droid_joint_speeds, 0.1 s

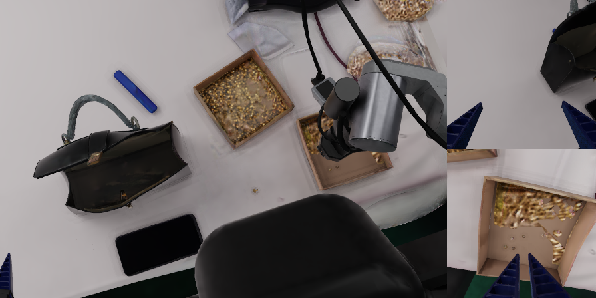R joints -27 -65 38 -129 -60 91 -44, 233 -255 69, 1 0 -100, 24 -97 0, 14. L joints 53 43 43 -125 109 49 146, 240 408 198, 74 -33 -59, -40 -92 2, 103. Camera 140 18 1096, 15 -5 -99, -32 -95 0

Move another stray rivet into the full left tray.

[-0.02, 0.03, 0.02, 0.03, 0.02, -0.01, 0.01, 0.87, 0.00, 0.00, 0.00, 0.00, 0.00, 0.00, 0.00, 0.00]
